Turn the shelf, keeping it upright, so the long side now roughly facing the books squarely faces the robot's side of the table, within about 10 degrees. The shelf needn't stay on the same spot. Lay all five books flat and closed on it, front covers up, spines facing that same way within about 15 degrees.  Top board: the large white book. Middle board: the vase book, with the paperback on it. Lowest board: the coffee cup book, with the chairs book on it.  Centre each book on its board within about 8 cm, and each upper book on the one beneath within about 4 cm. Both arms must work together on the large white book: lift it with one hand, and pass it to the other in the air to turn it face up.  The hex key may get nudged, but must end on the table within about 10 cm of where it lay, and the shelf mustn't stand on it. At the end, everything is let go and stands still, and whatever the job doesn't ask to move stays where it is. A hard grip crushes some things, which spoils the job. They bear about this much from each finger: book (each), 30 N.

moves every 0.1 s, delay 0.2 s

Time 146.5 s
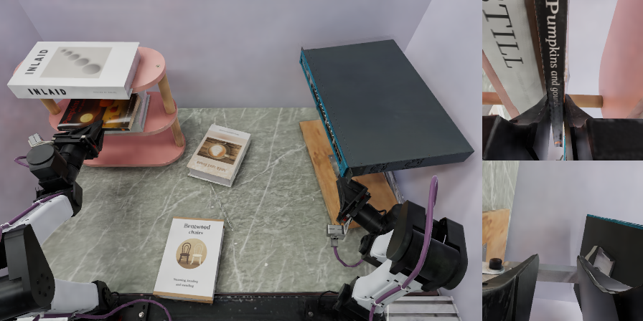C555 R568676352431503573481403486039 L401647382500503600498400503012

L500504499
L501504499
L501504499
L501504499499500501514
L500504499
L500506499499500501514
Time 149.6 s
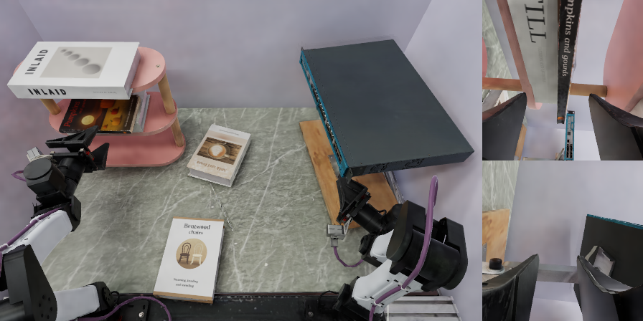C555 R568676352431503573481403486039 L401651373500507600496400507067

L500492488503500502500
L500491491503500502500
L500491493503500502500
L500493495503500502500
L501494496
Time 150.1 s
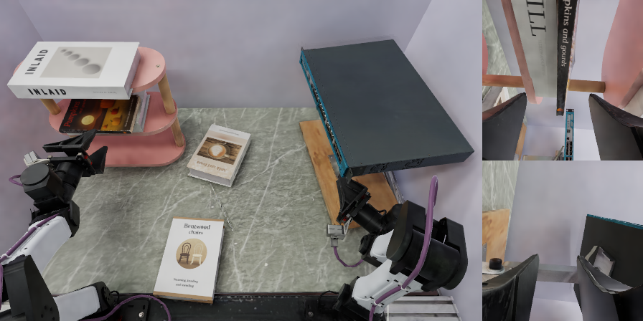C555 R568676352431503573481403486039 L401650370499506600497400506067

L501494496
L501493496502501502500
L500493496
L500494498
L500497499
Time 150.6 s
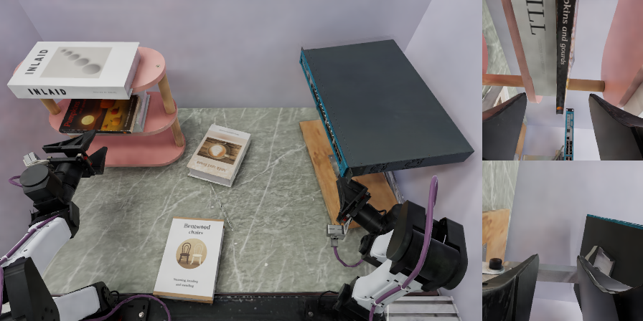C555 R568676352431503573481403486039 L401649369499505600497400505067

hold
hold
hold
hold
hold
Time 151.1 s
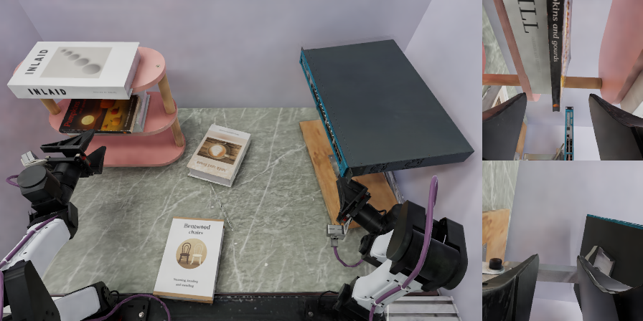C555 R568676352431503573481403486039 L401649369500504600498400504067

hold
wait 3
L499498502501499500495
L498498503501500500495
L496498507501499500486
L494497510502499500486
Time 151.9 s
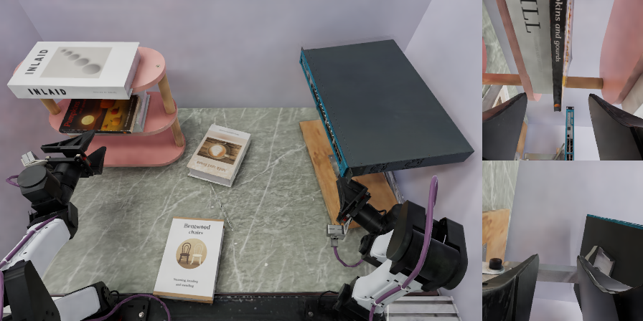C555 R568676352431503573481403486039 L401649369500505600498400505062

L493497516502499500486
L493493519503499501487
L494489522504499501487
L497487523504499501491
L497488518504499501500
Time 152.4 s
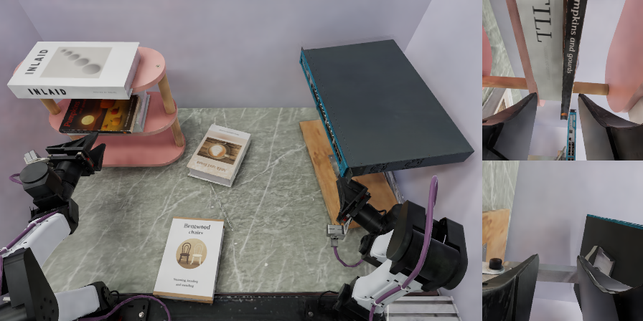C555 R568676352431503573481403486039 L399652373500507600497400507039

L500490515504499501500
L503491512504500501500
L503491510504500501493
L503490509504500501493
L502489507504500501486
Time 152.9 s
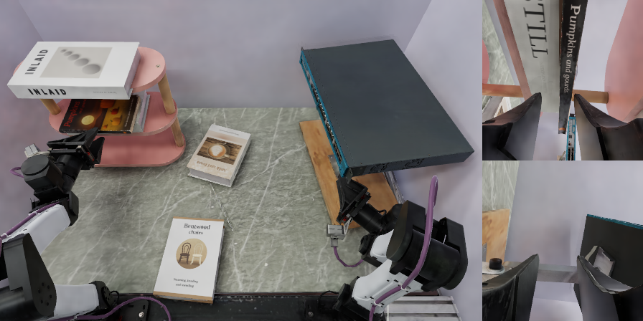C555 R568676352431503573481403486039 L399652377500507600497400507034

L502489506504500501486
L502490506503500501486
L502494506502500500488
L502496505502500500490
L501498503501499500492
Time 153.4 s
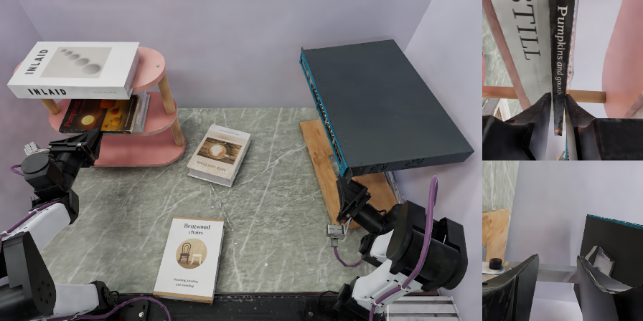C555 R568676352431503573481403486039 L399650378500505600498400505012

L500498502501499500493
L500498501501500500495
L500498500501500500495
L499498502
L499498504
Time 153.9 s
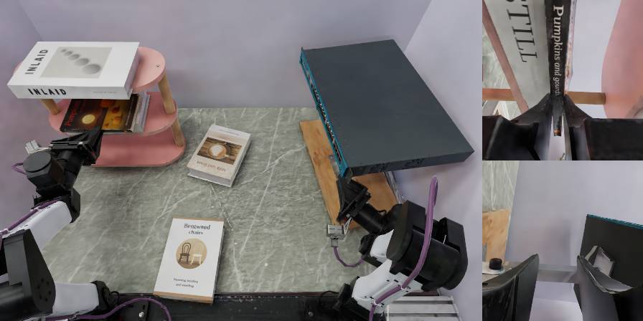C555 R568676352431503573481403486039 L399650379499504600498400504011

L498498507
L497498509
L497498509
L498498508
L498499507
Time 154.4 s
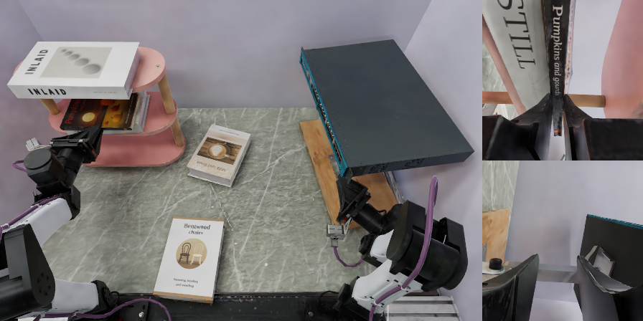C555 R568676352431503573481403486039 L398649381499504600499400504011

L499499506
L499499504
L499499502
hold
hold
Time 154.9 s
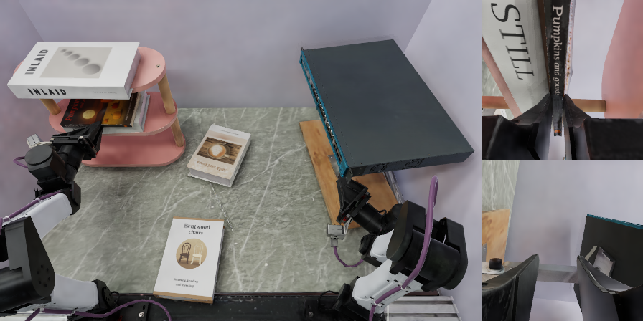C555 R568676352431503573481403486039 L398649383499504600499400504011

hold
L500499501500500499526
L500499500500500499526
L500499500500500499522
hold
hold
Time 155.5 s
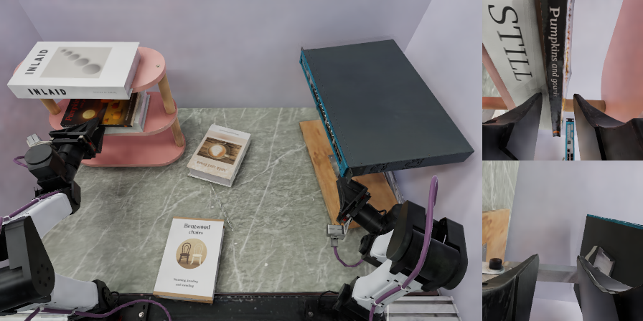C555 R568676352431503573481403486039 L398649384499503600499400503036

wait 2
L501502495
L501503490499501500500
L502507479497500502500
L502511468495500503500
L513517464491500507500
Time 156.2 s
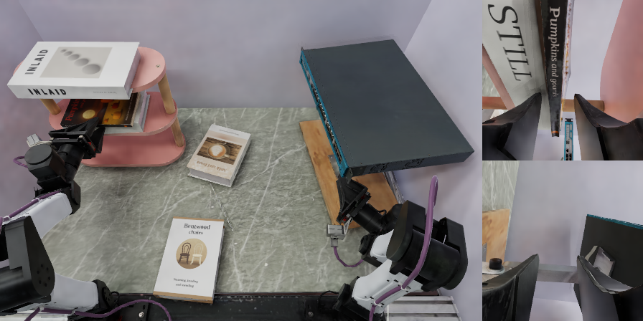C555 R568676352431503573481403486039 L398649383499503600498400503036

L521523467487501512500
L532529476484503516500
L541536483481505518500
L534539487482504516500
L531541489481505517500
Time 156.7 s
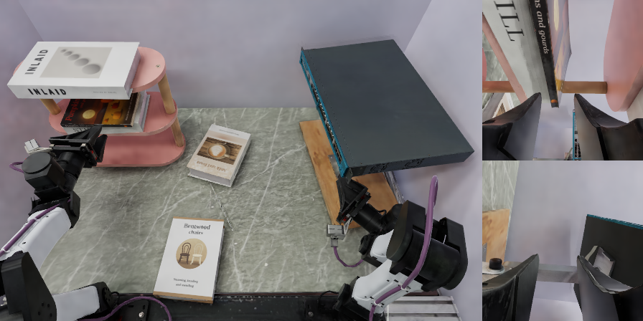C555 R568676352431503573481403486039 L407647374502508600509401508036

L530539489482505518500
L525531490485504516500
L529525491486506517500
L529519493487506519500
L522514494489505517500
